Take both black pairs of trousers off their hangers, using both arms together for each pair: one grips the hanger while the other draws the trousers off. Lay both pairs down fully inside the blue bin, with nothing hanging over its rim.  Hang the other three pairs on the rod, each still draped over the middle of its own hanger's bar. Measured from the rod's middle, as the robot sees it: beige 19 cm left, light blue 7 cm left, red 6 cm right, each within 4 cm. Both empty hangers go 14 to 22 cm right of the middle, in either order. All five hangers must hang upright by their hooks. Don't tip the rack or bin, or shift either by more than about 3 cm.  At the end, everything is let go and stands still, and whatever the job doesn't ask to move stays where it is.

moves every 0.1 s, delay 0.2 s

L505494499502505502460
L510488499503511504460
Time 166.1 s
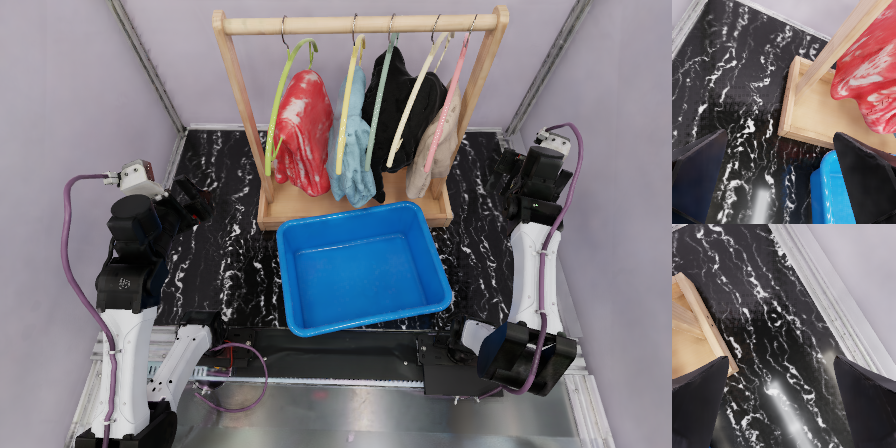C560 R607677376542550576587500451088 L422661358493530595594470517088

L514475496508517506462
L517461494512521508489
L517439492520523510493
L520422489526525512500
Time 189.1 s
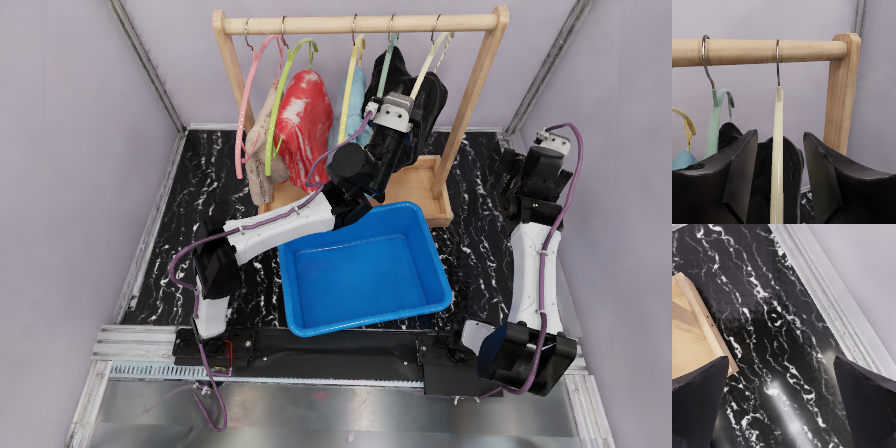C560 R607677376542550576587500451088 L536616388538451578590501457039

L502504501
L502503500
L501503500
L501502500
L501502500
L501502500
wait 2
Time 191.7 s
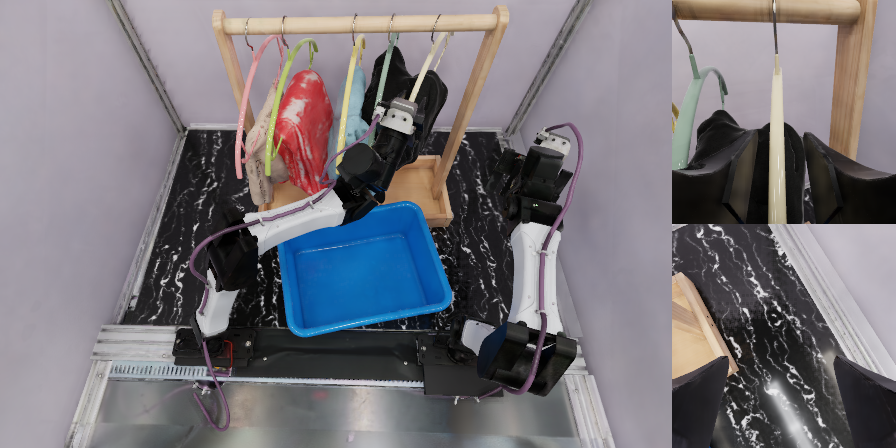C560 R607677376542550576587500451088 L540627397540452578590503456033

L499508502500500499490
L500507502499500500490
L500507502499500500490
L501503501
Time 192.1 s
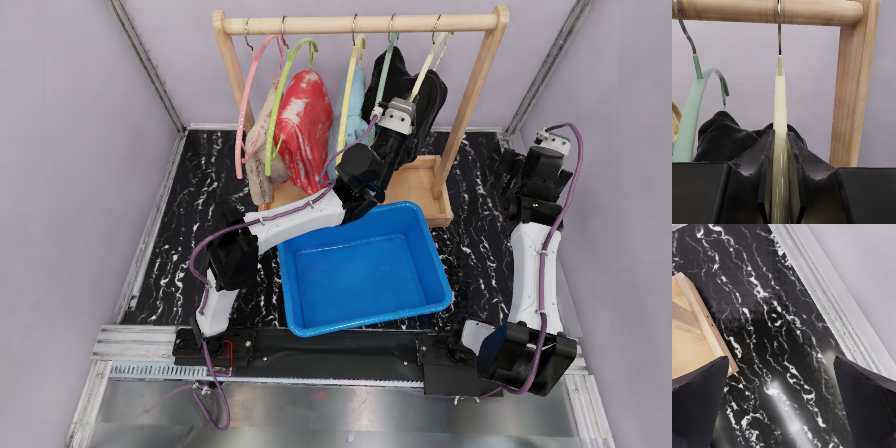C560 R607677376542550576587500451088 L539627397539451578590502456011

L501499501
L500494498
L498489496
L496486492
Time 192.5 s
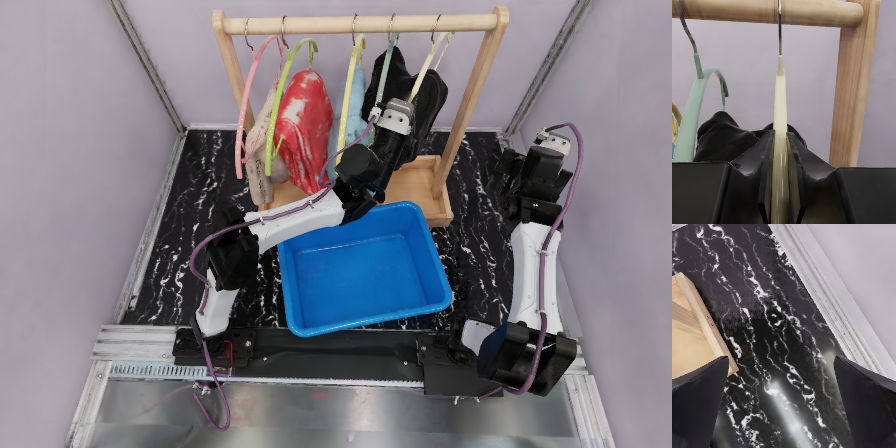C560 R607677376542550576587500451088 L539627397539450577589502455011

L495484488
L495484489
L493484491
L494485491
L494485492
L494485492
L494485491
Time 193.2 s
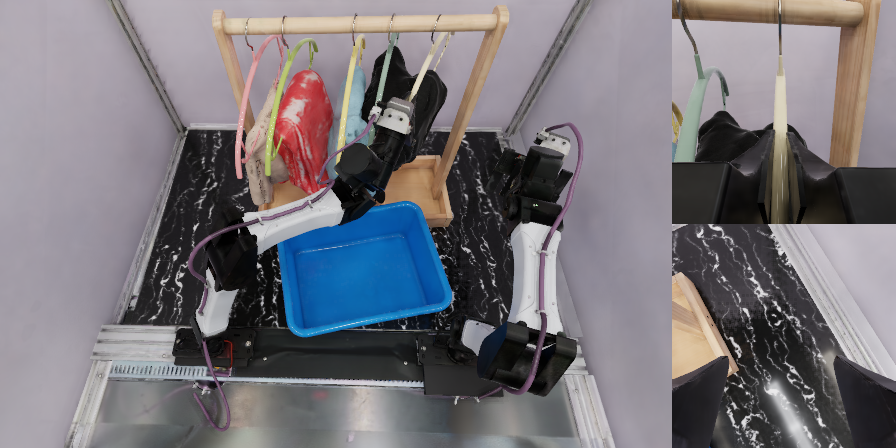C560 R607677376542550576587500451088 L539627397540451577589502455011

L495485492
L496486493
L497488494502500498490
L498489495503500497490
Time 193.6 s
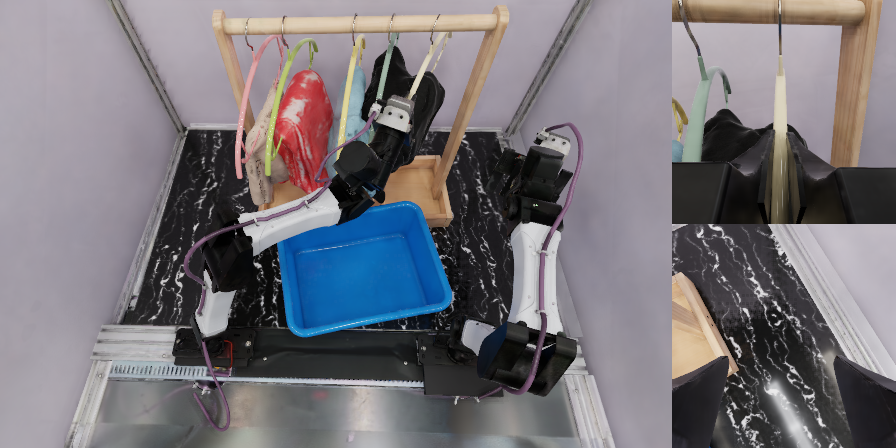C560 R607677376542550576587500451088 L538626397540454579590503456011

L498489496503500497490
L498489496503500497490
L499489496503501497490
L499490497503501497490
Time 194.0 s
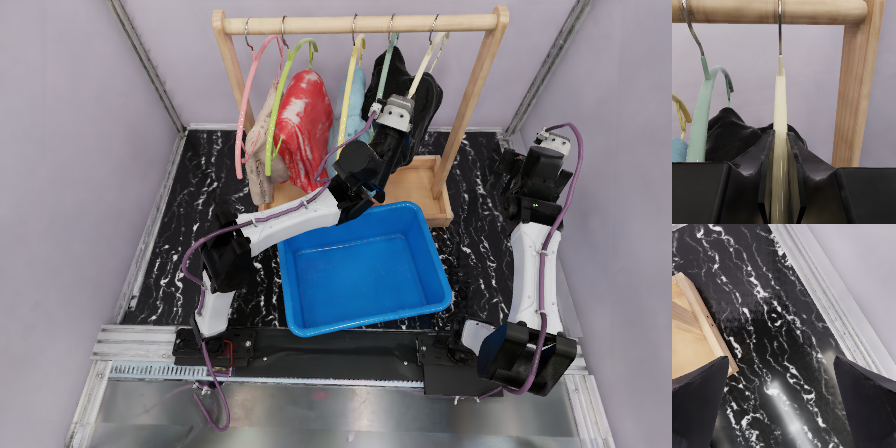C560 R607677376542550576587500451088 L537626396539454580590503457011

L499490497503501497490
L499490497503501497490
L500488497503501498490
L500487498502501498490
L499484499502501498490
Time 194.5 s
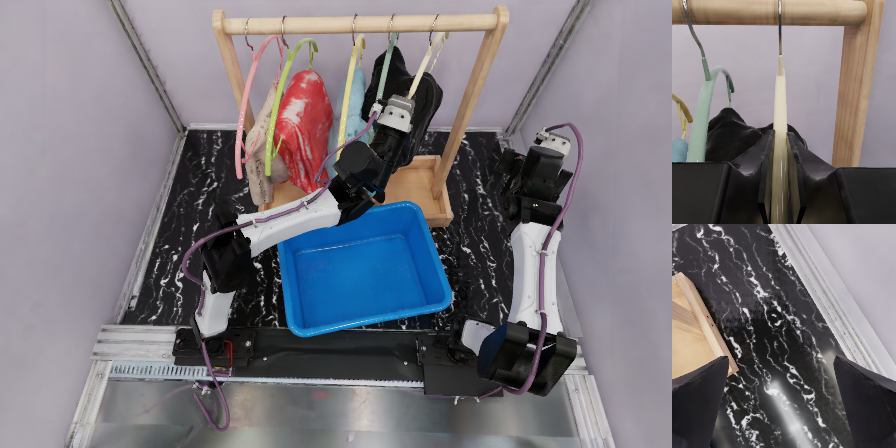C560 R607677376542550576587500451088 L538626396539454580590503457011

L498484501
L498491504
L499497505
L498499505
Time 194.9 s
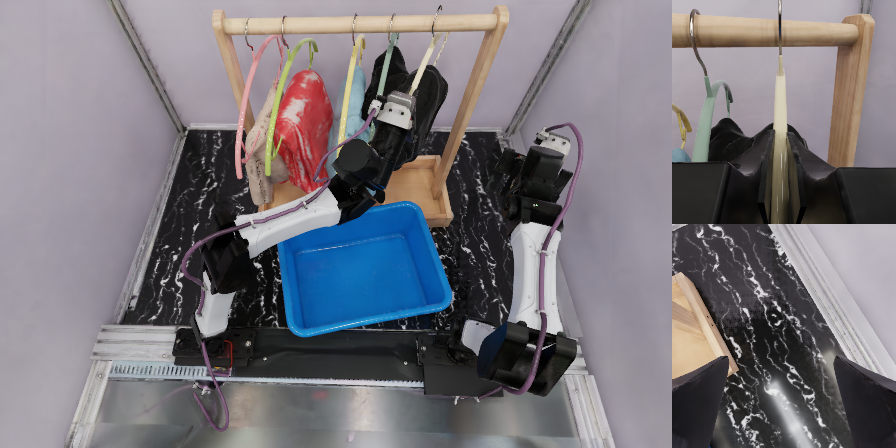C560 R607677376542550576587500451088 L538621394539452579590502457011

L498499505
L498499505
L498499505
L498499504
L499499503
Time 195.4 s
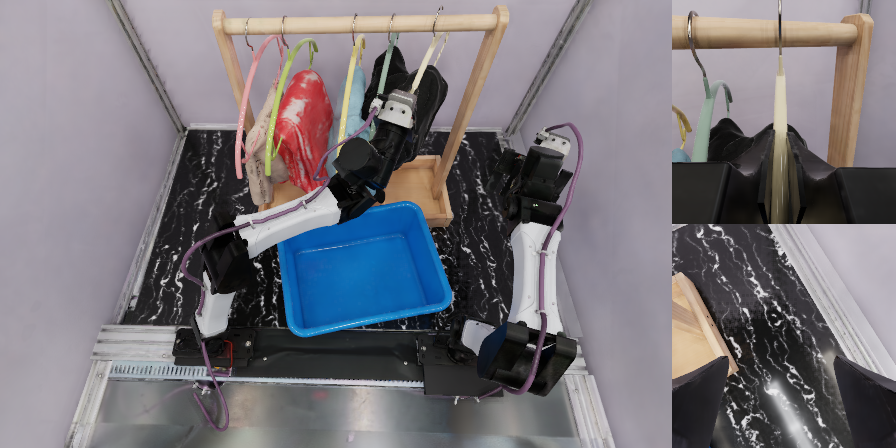C560 R607677376542550576587500451088 L538621394539452579590502457011

L500499502
L499499502
L499500502
L498500502
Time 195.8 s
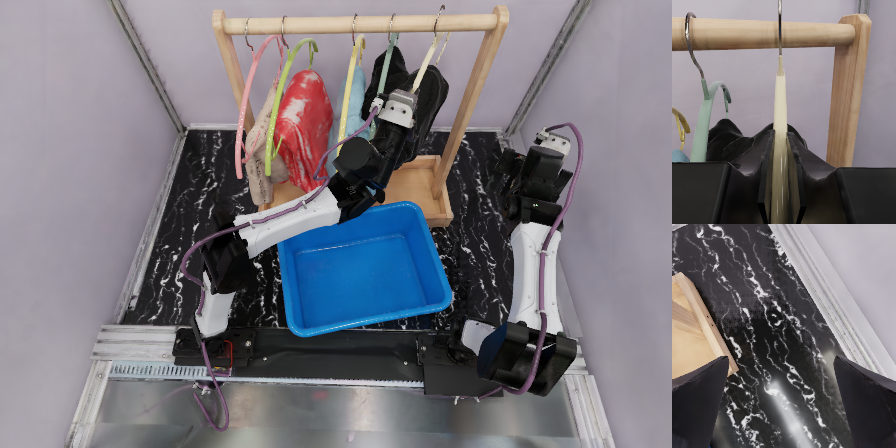C560 R607677376542550576587500451088 L538621394540452578590503456011

L498500502
L498500503
L497498499
L496496495499498501490
L494492490
L492487486500499500490
L488485481500498499490
L484483477500498498490
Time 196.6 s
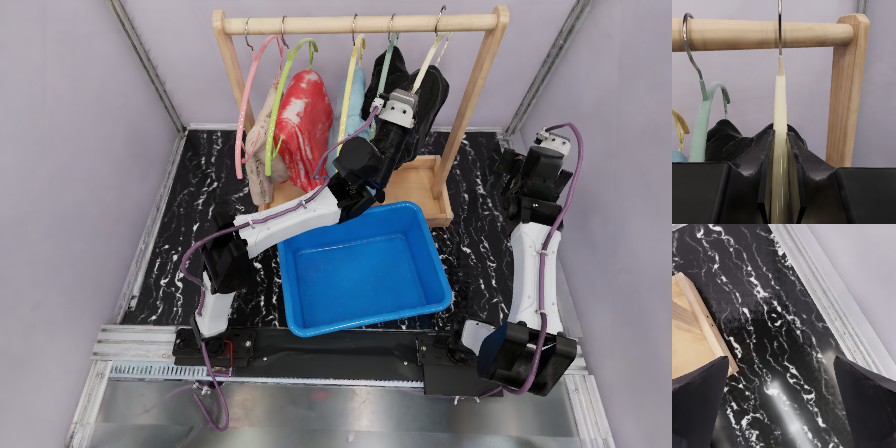C560 R607677376542550576587500451088 L538621394540453578590503456011

L478487469500497498490
L474492463500496498490
L474501450499496500490
L477506441497496501490
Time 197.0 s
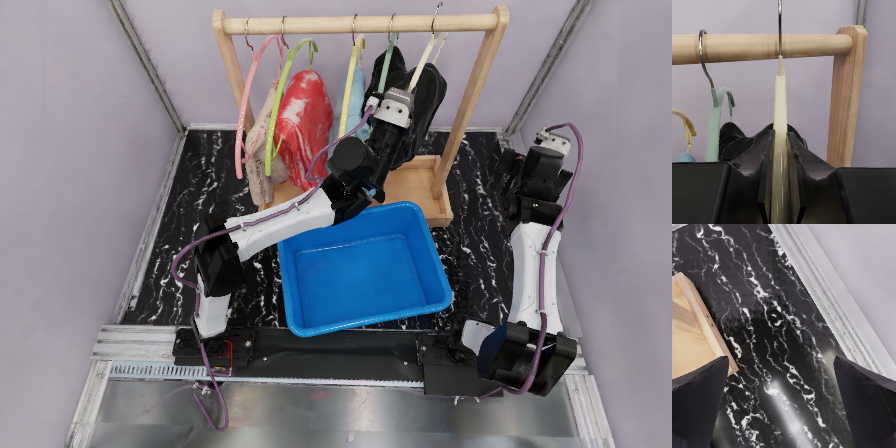C560 R607677376542550576587500451088 L535617390540452578590503456011

L478507431495500504490
L477503426494503506490
L470496427493508507490
L466493430492511508490
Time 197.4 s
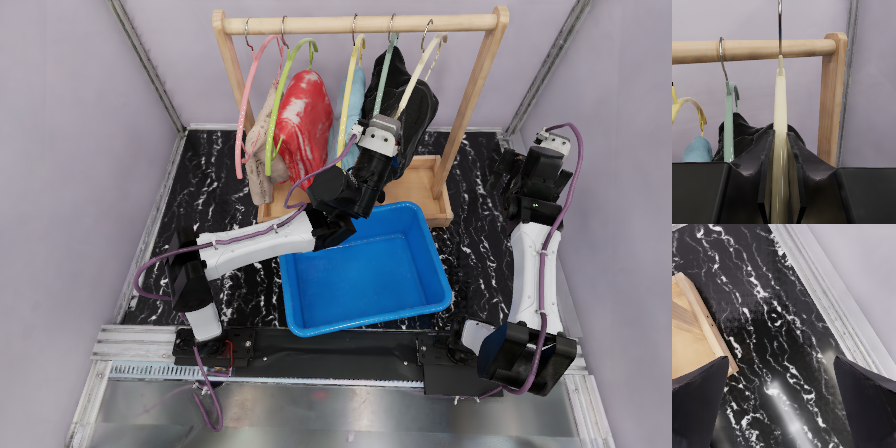C560 R607677376542550576587500451088 L528615369542453578589503454011

R493495505503497499500 L462494436492515510490
R485490509506494499500 L463500440492518513490
R470483516511489498500 L466507444493522515490
R456477521516483497500 L470512445494525516490
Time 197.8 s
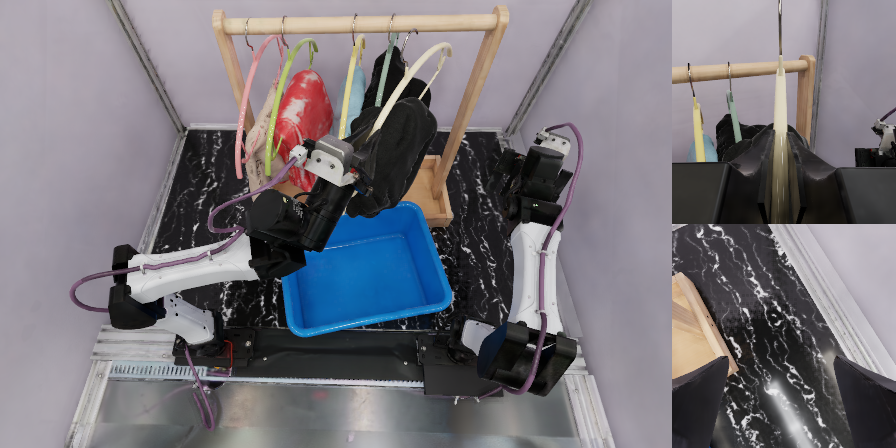C560 R607677377542550576587500451088 L513603350549453573583499444011

R437471521520478497500 L474516445496529517490
R427467519523474498500 L476517444497531517490
R418463513525471499494 L473513444497533516490
R415461507526470500494 L468506443497533514490
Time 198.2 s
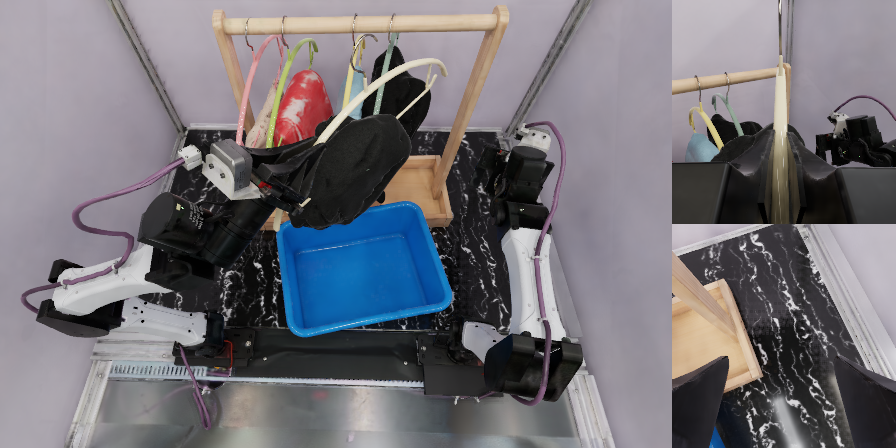C560 R590672383526538589595503470088 L491594332567456559566500425011

R415460498526470501493 L463500442497535512490
R415459491526470503500 L461499441498537510490
R418459481526471504495 L467503449498534510490
R420459472526471506500 L474508455498530510490
